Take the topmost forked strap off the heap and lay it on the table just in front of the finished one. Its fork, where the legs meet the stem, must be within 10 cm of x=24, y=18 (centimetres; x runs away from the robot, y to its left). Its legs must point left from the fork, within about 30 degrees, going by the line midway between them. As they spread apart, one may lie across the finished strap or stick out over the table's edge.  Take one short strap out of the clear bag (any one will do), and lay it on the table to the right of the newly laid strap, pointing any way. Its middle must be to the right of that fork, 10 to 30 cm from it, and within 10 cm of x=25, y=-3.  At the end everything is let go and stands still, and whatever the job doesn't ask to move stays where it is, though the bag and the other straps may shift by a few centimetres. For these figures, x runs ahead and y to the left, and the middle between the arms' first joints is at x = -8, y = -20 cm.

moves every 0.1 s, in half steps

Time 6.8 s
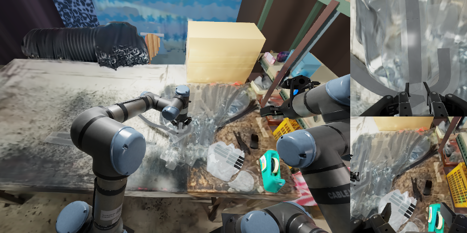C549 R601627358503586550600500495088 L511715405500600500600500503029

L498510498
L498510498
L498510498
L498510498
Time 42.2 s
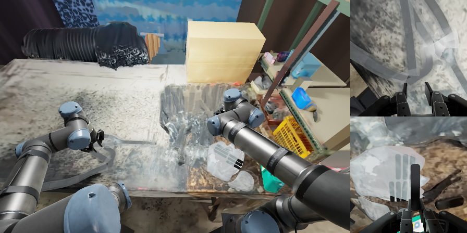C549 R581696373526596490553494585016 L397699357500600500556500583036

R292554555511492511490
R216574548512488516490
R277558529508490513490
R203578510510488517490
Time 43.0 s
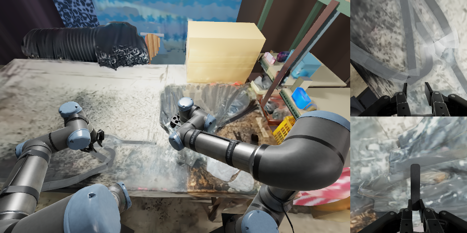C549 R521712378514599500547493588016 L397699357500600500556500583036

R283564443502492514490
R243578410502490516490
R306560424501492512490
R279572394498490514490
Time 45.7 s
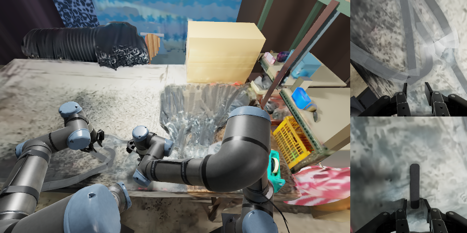C549 R462731351500600500539500592033 L397699357500600500556500583036

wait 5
R500488500
R500476500
R500444500
R500416500
R500394500
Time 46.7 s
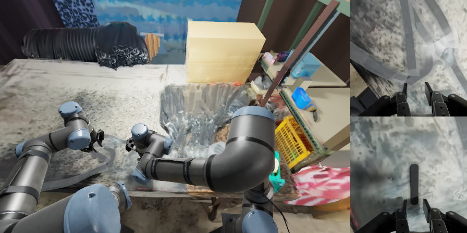C549 R462725351500600500539500592033 L397699357500600500556500583036

R500378500
R500370498
R500366498
R502398498
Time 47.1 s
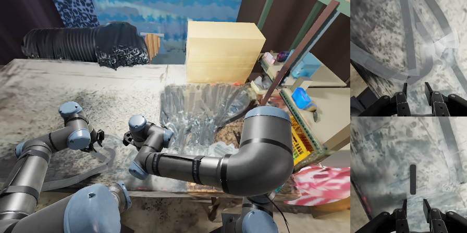C549 R461710351500600500539500592033 L397699357500600500556500583036

R502430498
R502460498
R500480500
R500492500
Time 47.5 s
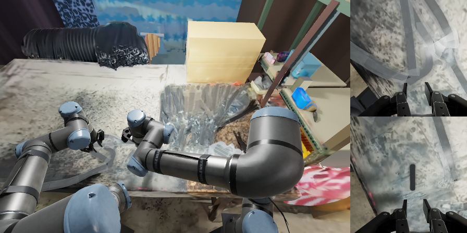C549 R462704351500600500539500592033 L397699357500600500556500583036

hold
hold
hold
hold
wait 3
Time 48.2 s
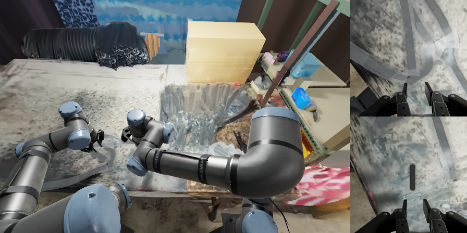C549 R462703351500600500539500592033 L397699357500600500556500583036

hold
hold
hold
hold
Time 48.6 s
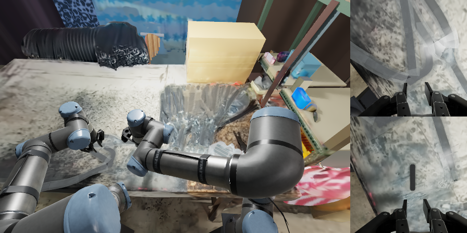C549 R462704351500600500539500592033 L397699357500600500556500583036

hold
hold
hold
hold
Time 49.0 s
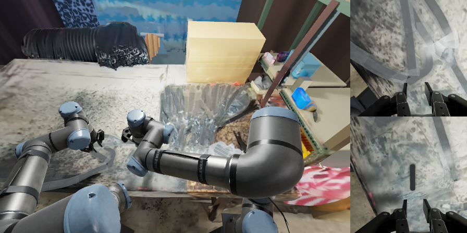C549 R462704351500600500539500592033 L397699357500600500556500583036

hold
hold
hold
hold
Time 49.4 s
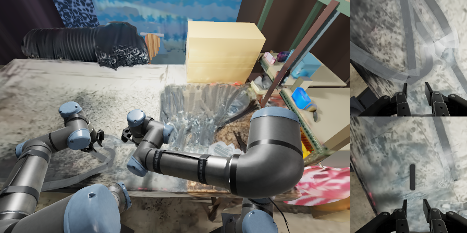C549 R462704351500600500539500592033 L397699357500600500556500583036

hold
hold
hold
hold
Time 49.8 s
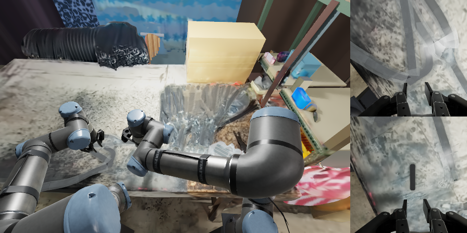C549 R462704351500600500539500592033 L397699357500600500556500583036

done
